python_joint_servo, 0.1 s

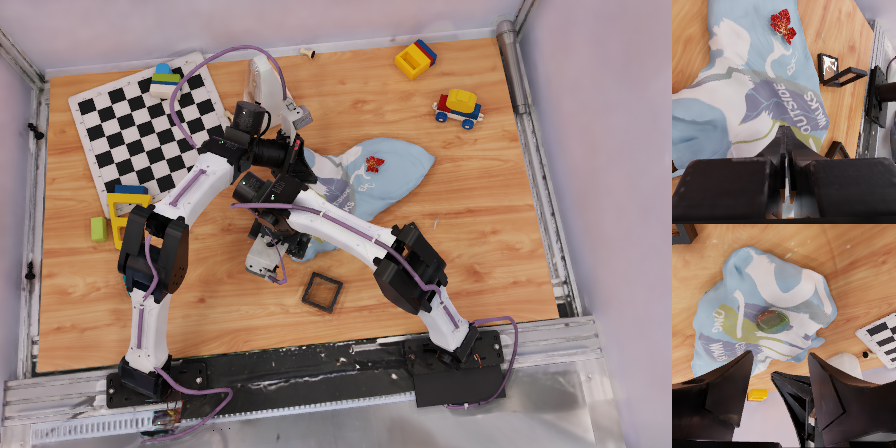R joints 51 118 102 -68 1 -101, 299 -2 109, 9 5 -99, 46 88 9, 59. L joints -29 128 99 -22 51 2, 388 -53 98, -3 -87 -50, -74 -32 59, 0. Camera -99 -48 1274, 30 -3 -95, -11 -99 0
right.servo_j([0.890, 2.057, 1.783, -1.191, 0.024, -1.764])
right.gripper.move(0.059)
left.servo_j([-0.498, 2.237, 1.723, -0.375, 0.884, 0.027])
left.gripper.move(0.000)

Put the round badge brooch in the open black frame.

right.servo_j([0.886, 2.067, 1.770, -1.182, 0.007, -1.813])
left.servo_j([-0.491, 2.239, 1.721, -0.340, 0.844, 0.051])
